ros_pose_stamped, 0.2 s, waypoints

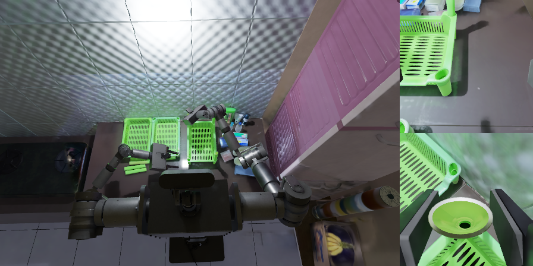R 652 18 171, 47 43 -77, 70 -72 2, 32. L 338 90 179, 0 -86 -51, -100 0 0, 80. Camera -132 -33 1419, 46 -2 -89, -4 -100 0
right_pose: {position: {x: 0.6518, y: 0.0180, z: 0.1713}, orientation: {x: -0.870, y: -0.358, z: -0.317, w: 0.118}}
right_gripper: {position: 0.0319}
left_pose: {position: {x: 0.3379, y: 0.0899, z: 0.1794}, orientation: {x: 0.612, y: -0.615, z: 0.351, w: 0.351}}
left_gripper: {position: 0.0797}

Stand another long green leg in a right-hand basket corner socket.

right_pose: {position: {x: 0.6518, y: 0.0180, z: 0.1708}, orientation: {x: -0.870, y: -0.358, z: -0.318, w: 0.119}}
right_gripper: {position: 0.0421}
left_pose: {position: {x: 0.3378, y: 0.0899, z: 0.1794}, orientation: {x: 0.612, y: -0.616, z: 0.351, w: 0.351}}
left_gripper: {position: 0.0800}
